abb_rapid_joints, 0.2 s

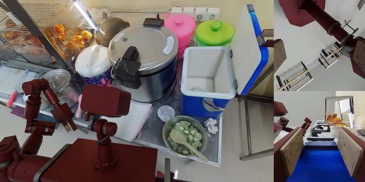R joints 32 33 58 -49 147 107 -55, 633 -448 514, 8 100 -3, 100 -8 -3, 38. L joints -2 59 -66 -100 -122 126 -68, 389 345 128, -61 -47 -64, 1 -81 59, 74. Base. Head -10 66. Camera 229 -158 841, 50 20 -84, 15 -98 -15
T_ROB_R: MoveAbsJ [32.2,33.0,57.9,-48.9,146.8,106.5,-55.0], vmax, fine, tool0;
T_ROB_R: g_MoveTo 38.0;
T_ROB_L: MoveAbsJ [-1.9,58.8,-66.2,-100.0,-121.6,126.3,-68.1], vmax, fine, tool0;
T_ROB_L: g_MoveTo 73.9;
Set_base [0.0,0.0,0.0];
Set_head [-10.0,65.8];

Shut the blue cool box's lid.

T_ROB_R: MoveAbsJ [34.3,33.9,56.9,-49.6,144.1,106.6,-54.1], vmax, fine, tool0;
T_ROB_R: g_MoveTo 31.6;
